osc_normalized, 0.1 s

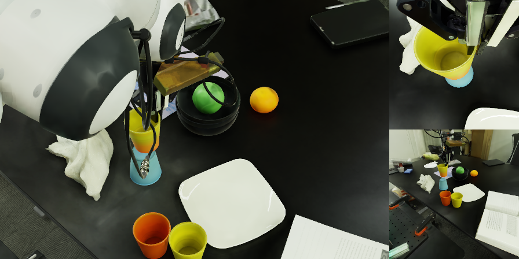R 586 186 197, -10 0 -99, 98 -16 -10, 4. Camera 103 -364 958, 50 45 -74, 67 -74 0

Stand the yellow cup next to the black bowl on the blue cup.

[0.002, 0.002, -0.011, 0.002, 0.002, -0.007, 0.99]
